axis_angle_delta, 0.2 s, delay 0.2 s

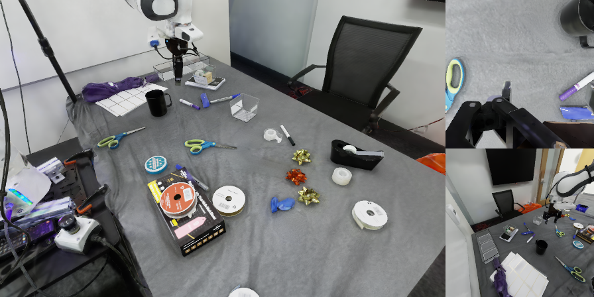R 595 100 207, -14 13 -98, 40 92 7, 81. Camera 256 -730 615, 40 63 -67, 82 -58 -5

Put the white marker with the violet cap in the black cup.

position: 4.9 3.6 -4.2; rotation: 0.19 0.25 -0.95 15.8; gripper: 8.1
